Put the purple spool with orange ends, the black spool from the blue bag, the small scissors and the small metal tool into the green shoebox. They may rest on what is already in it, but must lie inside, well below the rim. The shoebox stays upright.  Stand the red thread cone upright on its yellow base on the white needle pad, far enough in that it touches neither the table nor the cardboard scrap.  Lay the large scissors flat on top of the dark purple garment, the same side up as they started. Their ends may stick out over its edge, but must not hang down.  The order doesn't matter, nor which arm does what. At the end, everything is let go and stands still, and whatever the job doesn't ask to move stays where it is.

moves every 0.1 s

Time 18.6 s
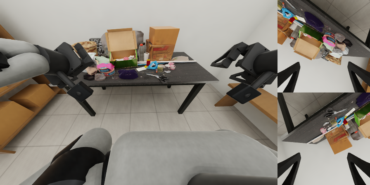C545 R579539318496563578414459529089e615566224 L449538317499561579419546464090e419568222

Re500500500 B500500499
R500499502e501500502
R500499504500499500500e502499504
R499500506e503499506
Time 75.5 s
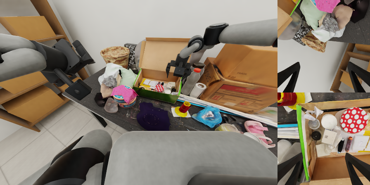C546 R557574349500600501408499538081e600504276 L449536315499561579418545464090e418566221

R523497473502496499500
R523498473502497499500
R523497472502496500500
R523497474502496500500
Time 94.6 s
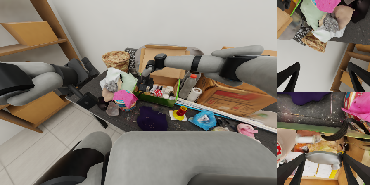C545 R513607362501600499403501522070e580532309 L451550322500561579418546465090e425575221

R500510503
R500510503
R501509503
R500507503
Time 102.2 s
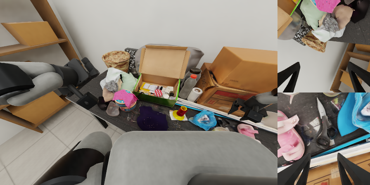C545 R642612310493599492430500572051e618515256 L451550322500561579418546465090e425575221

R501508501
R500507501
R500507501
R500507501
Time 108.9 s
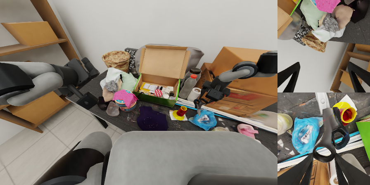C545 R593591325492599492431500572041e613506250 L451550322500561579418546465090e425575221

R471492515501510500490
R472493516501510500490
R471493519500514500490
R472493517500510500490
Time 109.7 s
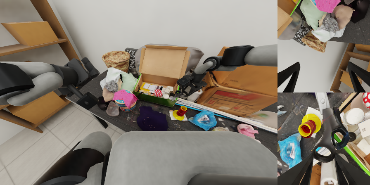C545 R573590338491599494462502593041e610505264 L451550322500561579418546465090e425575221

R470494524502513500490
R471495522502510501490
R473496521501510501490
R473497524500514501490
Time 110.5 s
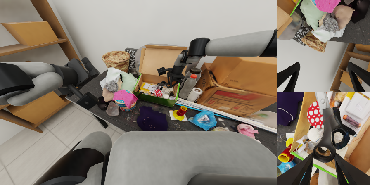C545 R554588355491600499497501600041e601508284 L451550322500561579418546465090e425575221

R472499519500511501490
R472498524500514501490
R472497521501511501490
R470500519501511501490
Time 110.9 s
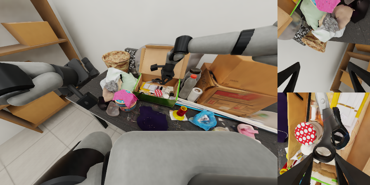C545 R543589364490600501518501598041e592513295 L451550322500561579418546465090e425575221

R471501523500515501490
R475500518500511501490
R476510513500507501490
R478520515501509501490
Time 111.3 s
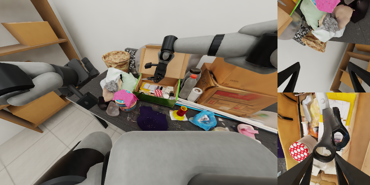C545 R536591370491600502532501595041e584517303 L451550322500561579418546465090e425575221

R484517512501507501490
R488522503
R494524503
R497526503
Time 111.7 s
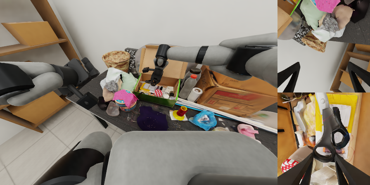C545 R532603373491600503539501592041e580526308 L451550322500561579418546465090e425575221

R496522503
R496511504
R497508503
R498508504
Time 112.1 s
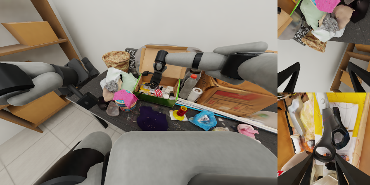C545 R532608373491600503539501592041e580530309 L451550322500561579418546465090e425575221

R497508504
R497506504
R498504504
R498504503
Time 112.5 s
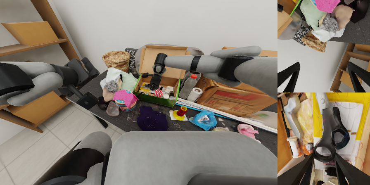C545 R531612373491600503539501592041e580533310 L451550322500561579418546465090e425575221

R498505504
R498504504
R498501504
R498498504
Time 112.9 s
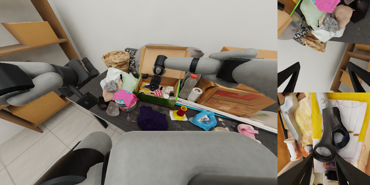C545 R531615373490600502539501592041e580534310 L451550322500561579418546465090e425575221

R498497504
R498497504
R498497504
R499498502
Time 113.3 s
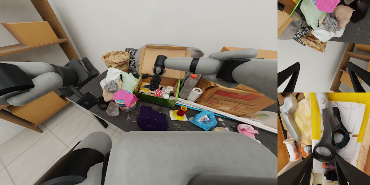C545 R531614373490599503538501592041e580534310 L451550322500561579418546465090e425575221

R499498501
R499498501
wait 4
R500499500500500500514
R500499500499500500511
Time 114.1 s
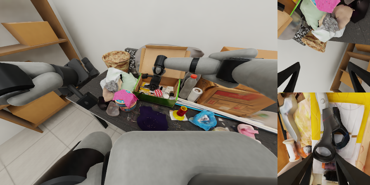C545 R531614374490599504538500593045e580534310 L451550322500561579418546465090e425575221

R500499500499500500510
hold
hold
hold
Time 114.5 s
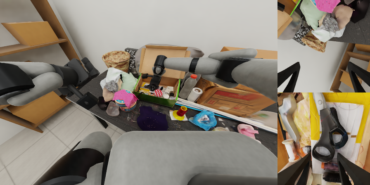C545 R531615374490599503538501592050e579534310 L451550322500561579418546465090e425575221

hold
R500484500
R500469500
R502449500
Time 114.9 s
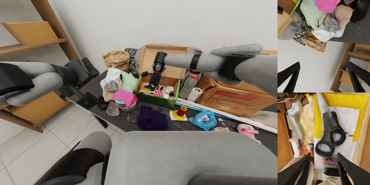C545 R530608373490599502537501593050e580530309 L451550322500561579418546465090e425575221

R504440499
R515446488501504499508
R523458475501507499508
R529479470500508499505
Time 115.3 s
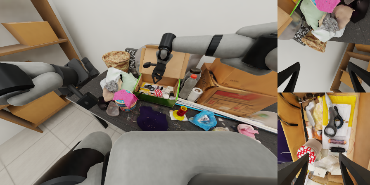C545 R534589367490599503541501591057e585519303 L451550322500561579418546465090e425575221

R531493472500509498500
R528499472499508499500
R526501471498508499500e523492481
R528501471499508499500e520488478
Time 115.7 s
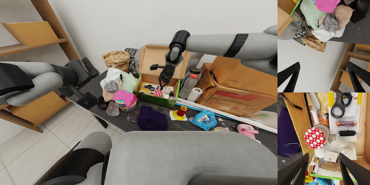C545 R543589355491600503550502587057e596518296 L451550322500561579418546465090e425575221

R528498473500507498500
R525496474500507499500
R526498472500507499500
R527499471499507498500e513480470
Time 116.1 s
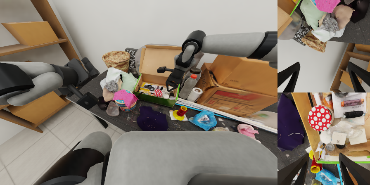C545 R552588343492600503557502582057e604514287 L451550322500561579418546465090e425575221

R527501470499508498500e510478468
R525494474501507499500
R523491477502506499500
R526497473500507499500
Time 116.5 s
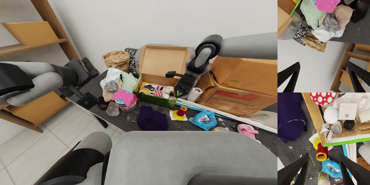C545 R561588332494600503564502577057e608508275 L451550322500561579418546465090e425575221

R526499471499507499500
R526497473500508499500e507488464
R526498475501508499500e505489463
R528497478501507499500
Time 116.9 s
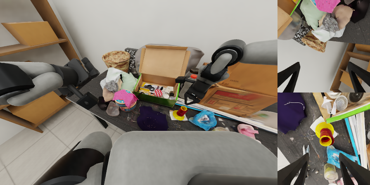C545 R570589321495600501570503571057e611506263 L451550322500561579418546465090e425575221

R529498480501507499500
R531502479500507500500
R531503480500507500500
R531502481500507499500
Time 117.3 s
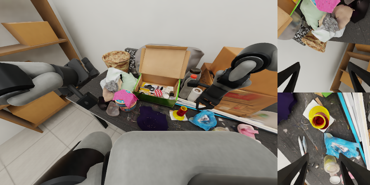C545 R584590313497600502577501564057e613505248 L451550322500561579418546465090e425575221

R528503479499507499500
R527505476499508500500
R526505476500508500500
R517505472500508500500
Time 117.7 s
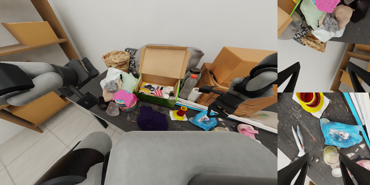C545 R594593303497600501583502555057e613506236 L451550322500561579418546465090e425575221

R509505467500508500500
R506506466500508499500
R502505467500508498500
R496504466500507498500
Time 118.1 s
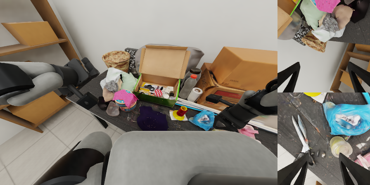C545 R595596290498600501588501547057e610509223 L451550322500561579418546465090e425575221

R492504464499507500500
R493504465500507499500
R493504466500507499500e486522461
R493504466500507499500e484525461
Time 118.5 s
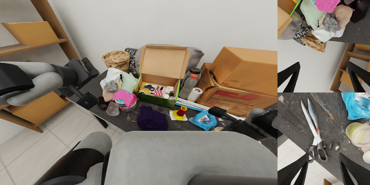C545 R590600275497600499592503539057e605514209 L451550322500561579418546465090e425575221

R496505474502507498500
R494511473500507498500
R492513471499507499500
R497507481500505499500
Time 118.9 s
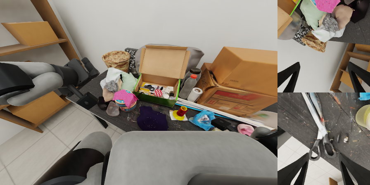C545 R588605264500600499595501531057e598522197 L451550322500561579418546465090e425575221

R497509493
R499512498
R501513498e502484507
R502509500e503478510
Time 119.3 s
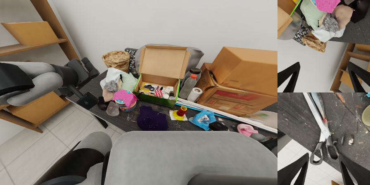C545 R587609264499600501595501530057e596524195 L451550322500561579418546465090e425575221

R501509494
R500508495
R501507497e504485510
R500507498e505482513
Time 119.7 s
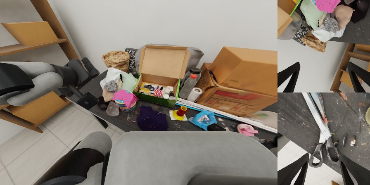C545 R587612263499600501595501530057e597520198 L451550322500561579418546465090e425575221

R500506496
R500504497
R501502498
R499500497e501494504
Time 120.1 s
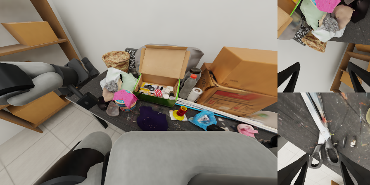C545 R588614263500600500595500530057e598517201 L451550322500561579418546465090e425575221

R499500498e500494503
hold
hold
R500498501
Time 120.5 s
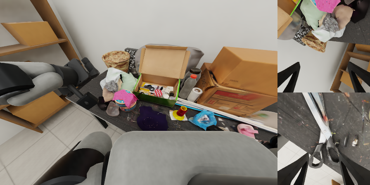C545 R587614262499600499596501530057e599516202 L451550322500561579418546465090e425575221

hold
hold
R501510499
R502519500500499500500
R502515499
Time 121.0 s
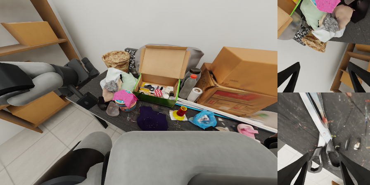C545 R588619262500600500595500530057e602515206 L451550322500561579418546465090e425575221

R502511501e514485529
R501513500499499500500e515483534
R501515495497499500500
R500510497
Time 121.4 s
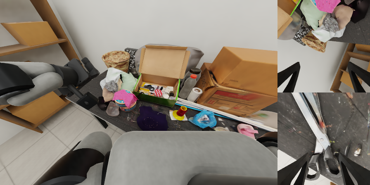C545 R589624264500600500595500531057e607511217 L451550322500561579418546465090e425575221

R499508497
R500507498e507493521
R500507497e506493521
R499507496
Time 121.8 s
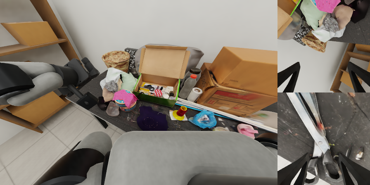C545 R589626264500600500595500531057e609510223 L451550322500561579418546465090e425575221

R498507496
R500506498
R500503497
R500501497
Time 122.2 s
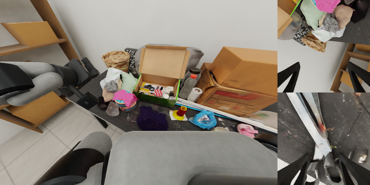C545 R589628263500600500595500532057e611510226 L451550322500561579418546465090e425575221

R500500498
R500500498
R500500498
R500500498
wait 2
R499499499500500500460
R499499499500500500460
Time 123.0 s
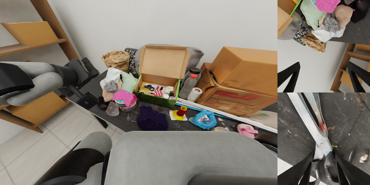C545 R588628263500600500595500531033e611510226 L451550322500561579418546465090e425575221

R500499500500500500460
R501500499500499500477
R501499499500499500484
R501499499500500499484
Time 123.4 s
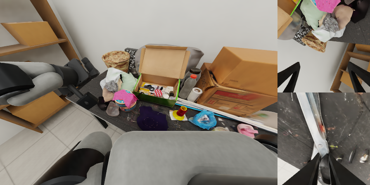C545 R588628263500600500595500531017e611510226 L451550322500561579418546465090e425575221

R501499500500500500484
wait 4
R500498500
R500496500
R500497500500500500540
R500497501500500500540
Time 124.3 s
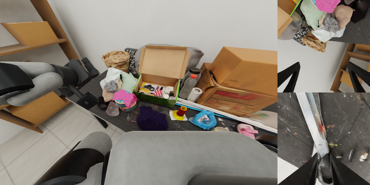C545 R589628262500600499595500531034e610510226 L451550322500561579418546465090e425575221

R499497502500499500534
R499497502500499500513
R498498502
R498498503
